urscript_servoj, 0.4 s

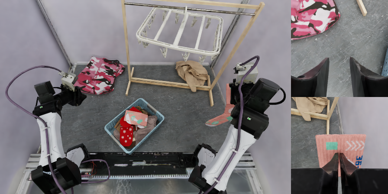R joints -35 46 83 -59 -17 -27, 195 -395 385, 90 -26 -36, -13 -93 33, 2. L joints 24 53 52 -35 43 27, 278 312 237, 81 -39 -43, -43 -90 1, 32. Camera -193 1 891, 57 -2 -82, -1 -100 2
servoj([-0.6134, 0.8096, 1.4491, -1.0223, -0.3025, -0.4791]) # right
rq_move(248) # right
servoj([0.4228, 0.9231, 0.9043, -0.6151, 0.7519, 0.4701]) # left
rq_move(160) # left

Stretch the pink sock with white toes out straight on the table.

servoj([-1.0399, 0.8321, 1.3930, -1.1137, -0.6912, -0.7334]) # right
rq_move(255) # right
rq_move(162) # left
